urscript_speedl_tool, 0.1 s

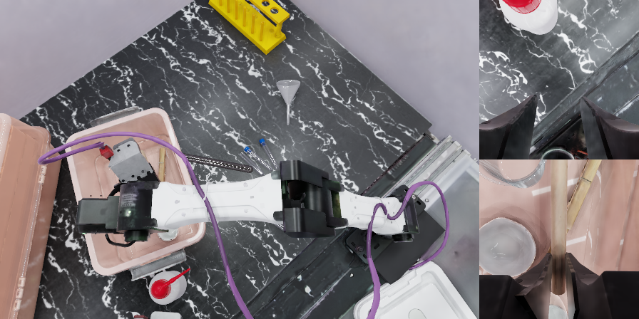R -179 718 148, -18 81 56, 90 -10 43, 14. L -115 642 -144, 3 82 57, 100 0 -5, 48. Camera 776, 0 95 30, 100 -1 0

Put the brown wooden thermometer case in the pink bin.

speedl(in_tool([-0.006, 0.001, 0.009, -0.02, 0.00, -0.05]), a=5) # right
rq_move(254) # right
speedl(in_tool([0.000, 0.000, 0.000, 0.00, 0.00, 0.00]), a=5) # left
rq_move(121) # left
